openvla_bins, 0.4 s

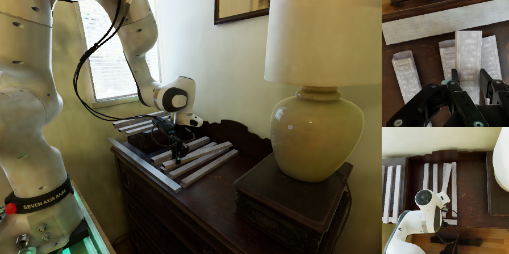R -64 141 806, -13 95 28, -54 -31 78, 32. Camera 463, -1 -94 -35

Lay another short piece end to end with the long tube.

89 126 136 130 218 159 1
